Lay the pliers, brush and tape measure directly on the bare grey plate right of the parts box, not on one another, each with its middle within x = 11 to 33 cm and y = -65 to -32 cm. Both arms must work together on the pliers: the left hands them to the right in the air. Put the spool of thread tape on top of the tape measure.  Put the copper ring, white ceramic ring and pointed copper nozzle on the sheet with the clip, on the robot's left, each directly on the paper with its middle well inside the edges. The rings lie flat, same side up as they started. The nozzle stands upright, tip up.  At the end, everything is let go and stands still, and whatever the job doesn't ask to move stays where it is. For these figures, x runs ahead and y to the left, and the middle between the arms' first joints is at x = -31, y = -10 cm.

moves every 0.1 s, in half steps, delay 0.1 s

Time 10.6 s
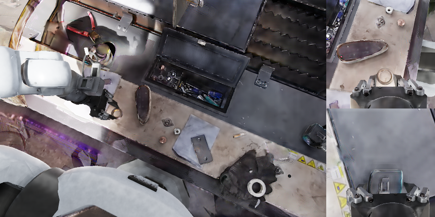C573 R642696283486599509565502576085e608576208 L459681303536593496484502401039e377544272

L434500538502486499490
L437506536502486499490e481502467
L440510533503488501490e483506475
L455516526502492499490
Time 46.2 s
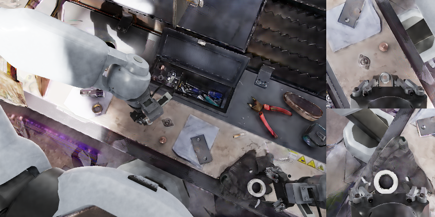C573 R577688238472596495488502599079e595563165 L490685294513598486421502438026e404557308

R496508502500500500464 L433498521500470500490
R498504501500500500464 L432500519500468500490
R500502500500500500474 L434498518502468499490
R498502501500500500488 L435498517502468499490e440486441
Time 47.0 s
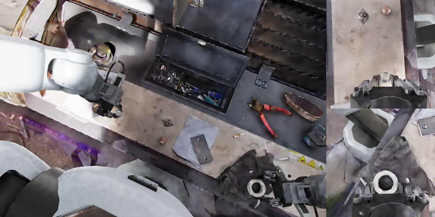C573 R577689238473596495488502599056e596563166 L460685303518598494456502410026e377555288

L436498519500470500490e477468432
L432498523501470502490
L432498523502472499490
L432498525502474499490e503460437
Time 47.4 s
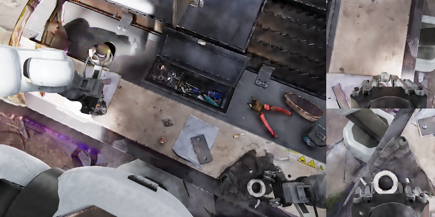C573 R577689238473596495488502599056e596563166 L444685307518598497477502403026e371551274

L436502523502476499490e518454451
L434504524503478501490
L449506518502482499490
L456506519502486499490
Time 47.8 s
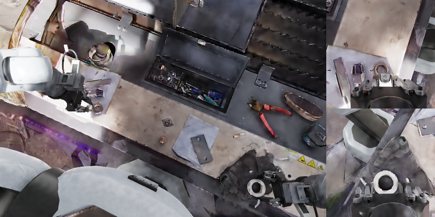C573 R577689238473596495488502599056e596563166 L433686310519598500490502401026e372546266

L466510517502490499490e509488496
L472512516503492501490e512490502
L480514509
L485514506
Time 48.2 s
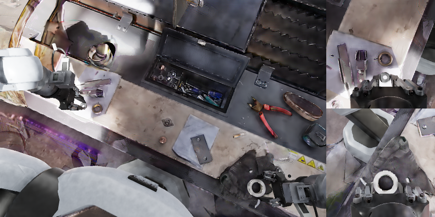C573 R577689238473596495488502599056e596563166 L426688312519598502497503400026e372545264

L490512507
L494512507
L499514507
L498514505
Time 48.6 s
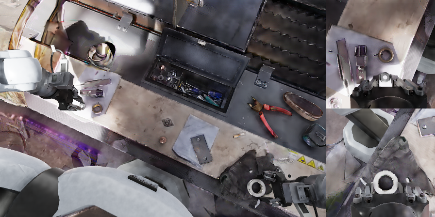C573 R577689238473596495488502599056e596563166 L424691312518598502497503400026e372546266

L500514504
L500514504
L502508504500500500514
L501502506500500500514
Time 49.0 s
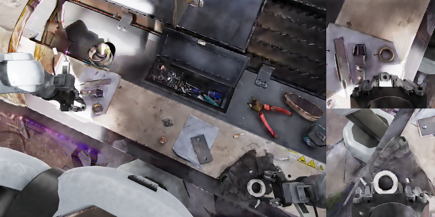C573 R577689238473596495488502599056e596563166 L424694312518598502497502400026e371548268

L503498507502500499511
L502498506
L502498506
L502498504
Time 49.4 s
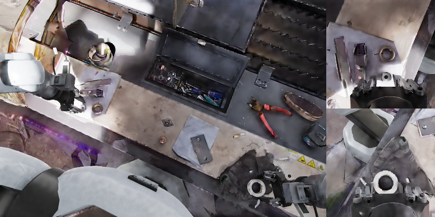C573 R577689238473596495488502599056e596563166 L424694313518598502497503400038e371548268

hold
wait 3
R506482504 L507480497
R511464506 L514460496
R535462524501508497490 L536460487500510500500
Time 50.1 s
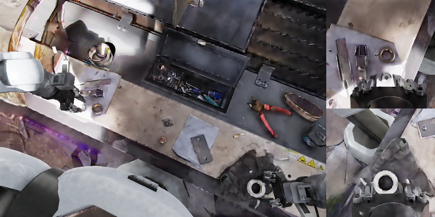C573 R577687238472596494488502599056e595563166 L425692313519598502497503400038e372547267

R553470536501518497490 L556470478500518500500
R562482543502524499490 L567482469500526500500
R565492544502526499490 L569490468500530500500
R565498544501528497490 L568496466498532501500e532494547
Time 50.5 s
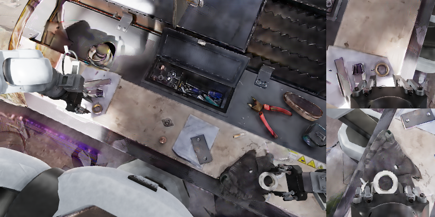C573 R587682246472596499503502600056e596563167 L438686308519598500482504402038e375545269

R562498543501528497490 L570498465498534501500e543488553
R562498543500530500490 L568498466501538502500
R564498542500532500490 L568498466501540502500
R565498544502534499490 L569500468501540502500
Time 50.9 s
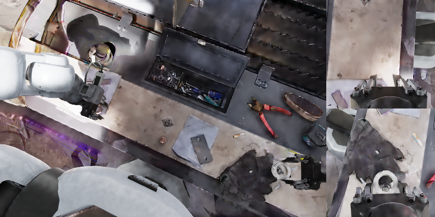C573 R598682253472596504521502598056e599565171 L451685303518598497461504408038e381544277

R562498543502534499490 L567500469499540503500
R564500542500534500490 L566500467499542503500e579484551
R564500542500534500490 L568498470501542502500e585482544
R566498541501534497490 L566498471501540502500
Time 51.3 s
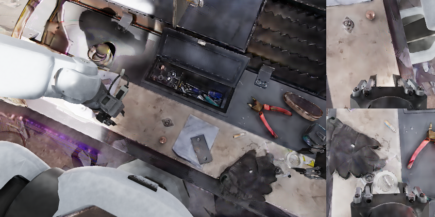C573 R610681261473596510544502590056e602568176 L465685296515599492437503423038e394542288

R564498542501534497490 L568500470501540502500
R564498542499532498490 L569500472501540502500
R566498541499530498490 L569498472501538502500
R562498538501528497490 L565498474501534502505
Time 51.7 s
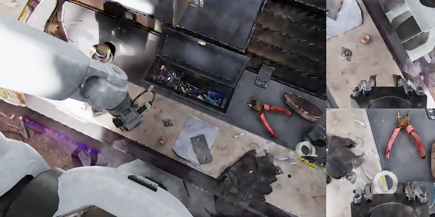C573 R622681269477596516564503577056e604569182 L479685290511599489418503443038e410540295

R559498535501524497490 L562498473501532502505e567506523
R548498531500518500490 L556498478500526500505e554510520
R544498527499516498490 L550500480500522500500
R537498519501514497490 L539500485500516500500
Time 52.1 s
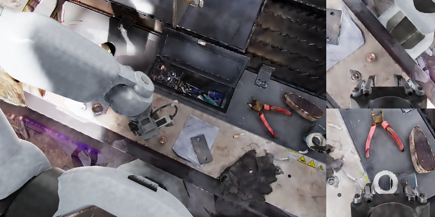C573 R632681276480596519575503566056e605569189 L491685284508599488408503461043e423540298

R531498517501510497490 L533500486500512500500
R524498516500508500490 L526500489500510500500
R522498515 L521500489500508500500e512516519
R520498511499504498490 L517500493501506502500e505520522
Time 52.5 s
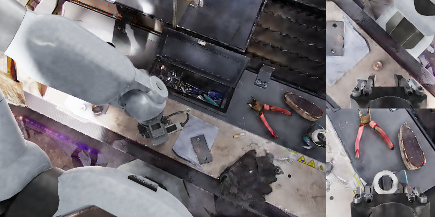C573 R636681279481596521579502561056e606570193 L498684282507599488405503469043e430541299

R519498509501504497490 L518500490498506501500
R511498506 L513498494
R511498506 L509500496
R513498510 L510500493
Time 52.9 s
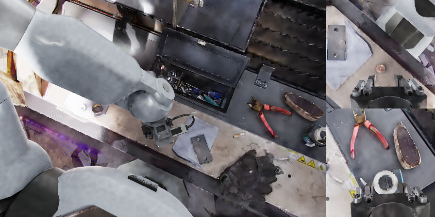C573 R639681280482596521580502559056e606570195 L500684280506599487404502472043e431543302

R516498511 L514500492e505518515
R517498510 L514500492e502520519
R511498506 L510500493
R506498504 L506500498
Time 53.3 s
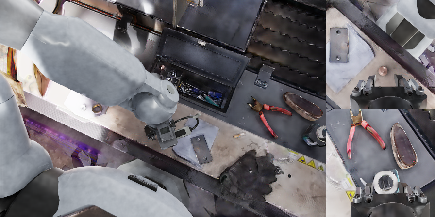C573 R641681282482596521580502559056e606570197 L502684279506599487404502472043e432545304

hold
hold
R503498501
R503498501
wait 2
R506506498 L501512497
R507514497 L501524497
R505518496 L501526497
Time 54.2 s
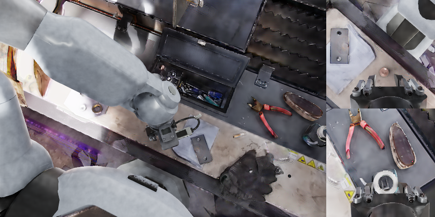C573 R642682282483596522580501560056e606571198 L503686279506599487404502472043e434547305

R503518497 L500524500
R501514497 L500520500e506524519
R499514498 L500520500e502524521
R499514498 L503516497
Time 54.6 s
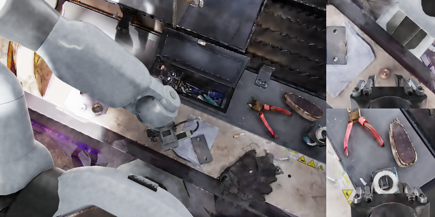C573 R643685282483596521580501559056e607572199 L503691279506599487404502472043e436550308

R497514499 L504512498
R499514498 L502512499
R500514500 L500514500
R500510500501502502514 L498516501
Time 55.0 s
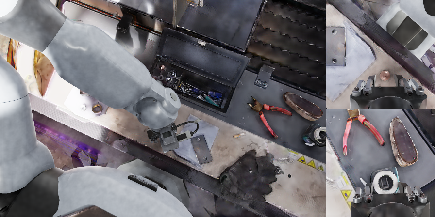C573 R642687282483596521580501560056e607573199 L504693278506599487404502472043e437552309

R499504498501502502514 L500514500
R499502498500500500511 L500508500500500500468
L500504500500500500468
L499502503500500500477e496508506
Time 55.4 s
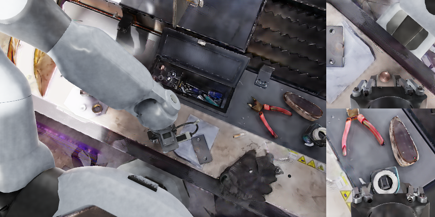C573 R642688282482596522581501559068e607573199 L504695278506599487404502472030e439554310

L499502503500500500488e494508507
L500502500500500500488
L500502500502500499488
hold
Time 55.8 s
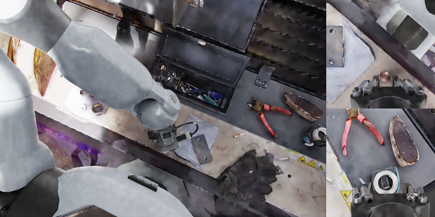C573 R642688282482596522581501559069e607573199 L504695278506599487404502472025e438555311

hold
hold
hold
R500480500 L493482503
R500460500 L485464506
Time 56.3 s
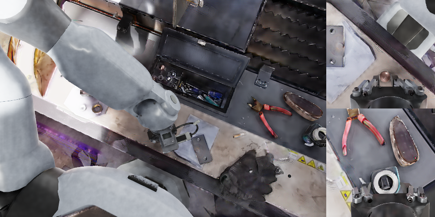C573 R642687281482596521581502559069e607573199 L504694278506599487404502472025e437554311

R504442500 L466460517500488500490
R505434496 L449470522500478500490
R508432492500502500512 L434482524498472501490
R511434491500502500512 L432490523498470501490
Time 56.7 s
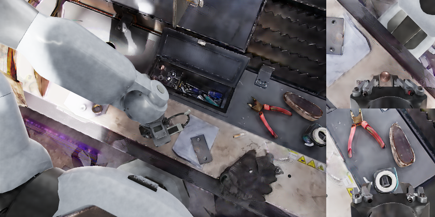C573 R642676280482596521580502559070e605569196 L496688282508599488407503463025e425550308

R513446490500500500518 L432494525500466500490e424482470
R513454490501500497512 L432496525500466500490e429480463
R508476494501500497507 L431498528500464500490
R502490499 L432498525498460501490
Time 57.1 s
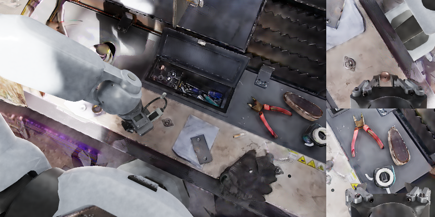C573 R645666279483596522581501559088e604566193 L482687289510599490418503442025e409548302

L435498522498460501490e433490457
L439498525500462500490e444482450
L437496525500462500490
Re495488513 L438496523500460500490
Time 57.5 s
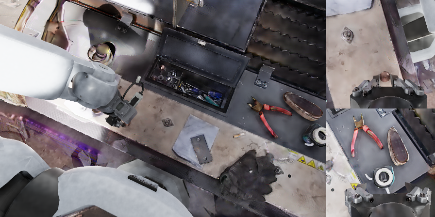C573 R645666279483596522581501559089e603565193 L469687295512599493437502422025e395547294

Re493488514 L442498523499460498490e458482444
L442498523499460498490e475472443
L436498528501460502490
L439498525500460500490
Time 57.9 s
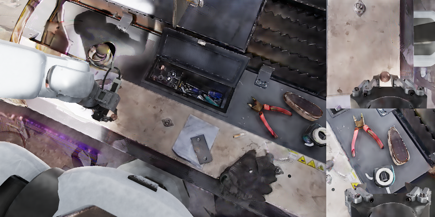C573 R645666278483596521581501559089e603564194 L456686301514599497462502408025e386544284

L441498524499460498490e486476447
L439498526500460500490e506464449
L431496532501460502490
Re495488513 L435496531500462500490
